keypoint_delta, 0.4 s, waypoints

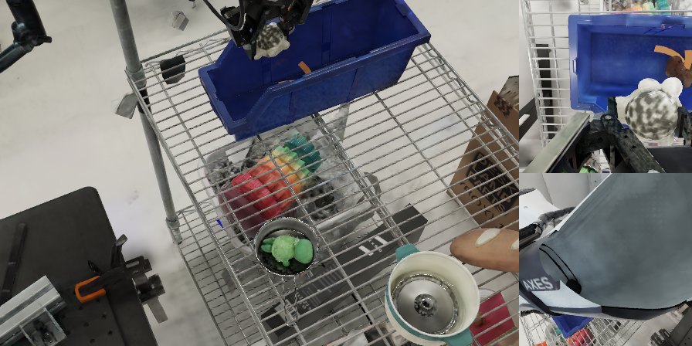R 11 729 681, -3 100 1, 88 2 47, 50. Camera 904, 0 85 53, 100 0 0

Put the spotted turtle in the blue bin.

R501506518541502517472499481
